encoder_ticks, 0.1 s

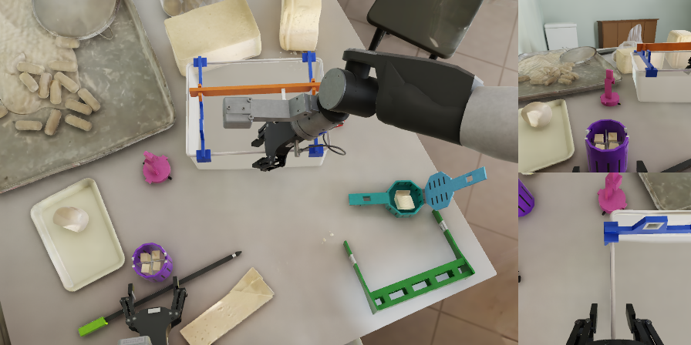R joints 96 41 -121 -83 69 26 31, 498 -102 90, 16 47 -87, 94 -35 -1, 34. L joints 43 13 8 -117 -4 0 -1, 347 160 47, 92 -23 -31, -24 -97 0, 70. Camera 181 27 968, 30 -12 -94, -38 -93 0
3135,2511,668,1108,2837,2343,2398,34,2538,2199,2142,717,2007,2046,2039,70

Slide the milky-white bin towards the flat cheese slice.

3135,2511,668,1108,2837,2342,2398,29,2538,2199,2142,717,2007,2046,2039,70
